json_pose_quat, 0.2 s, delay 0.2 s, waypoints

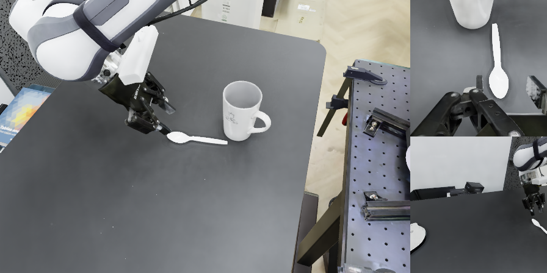R 574 35 72, -61 -11 -78, -18 98 0, 56. Camera 370 436 620, 16 -56 -81, -96 -28 0
{"arm": {"position": [0.574, 0.035, 0.072], "rotation": [0.330, 0.087, -0.940, 0.030], "gripper": 0.056}}

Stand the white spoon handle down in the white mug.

{"arm": {"position": [0.560, 0.034, 0.043], "rotation": [0.326, 0.086, -0.941, 0.030]}}
